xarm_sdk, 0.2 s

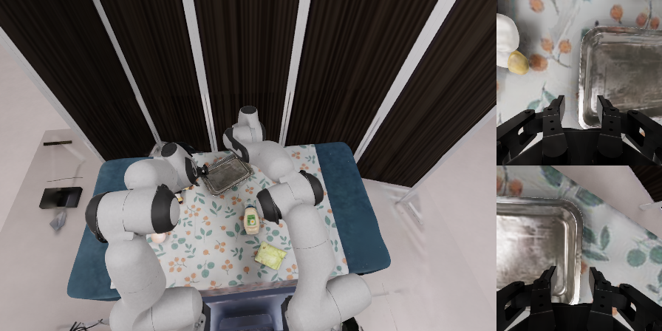R 731 -25 69, -4 6 -100, 53 -85 -7, 40. L 584 198 84, 15 -22 -96, 51 -82 27, 40. Camera -91 -13 1201, 56 -2 -83, -4 -100 -1
right.set_servo_cartesian([730.9, -24.5, 68.6, -176.1, 0.2, 31.8])
right.set_gripper_position(398)
left.set_servo_cartesian([583.7, 197.7, 83.6, 164.6, -0.3, 31.9])
left.set_gripper_position(400)

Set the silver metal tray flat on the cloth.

right.set_servo_cartesian([735.2, -26.4, 76.5, -176.0, 0.1, 32.8])
right.set_gripper_position(399)
left.set_servo_cartesian([590.3, 200.1, 73.9, 165.1, 0.4, 33.0])
left.set_gripper_position(402)
